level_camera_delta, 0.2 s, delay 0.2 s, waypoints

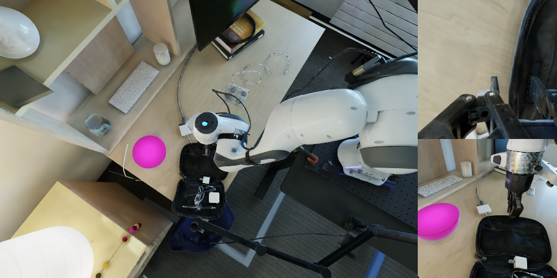R 5 922 194, 1 100 2, -7 2 -100, 37. Camera 967, 1 97 23, 100 -1 0

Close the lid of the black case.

R492515499498499501463
